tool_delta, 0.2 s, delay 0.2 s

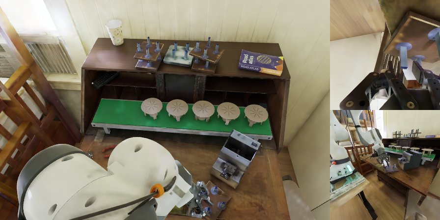R 129 903 238, 61 74 -28, 41 1 91, 40. Camera 947, -3 77 63, 100 4 0

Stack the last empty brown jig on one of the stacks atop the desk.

R504503512501500503501
